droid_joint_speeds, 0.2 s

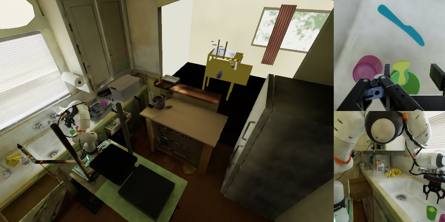R joints -53 46 50 -98 -46 110 -12, 587 -152 181, -24 -12 -96, -45 89 0, 63. Camera -1320 489 1755, 39 -66 -64, -86 -51 0

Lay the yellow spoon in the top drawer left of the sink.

[0.00, 0.04, -0.01, -0.03, -0.12, 0.08, -0.18, 0.29]
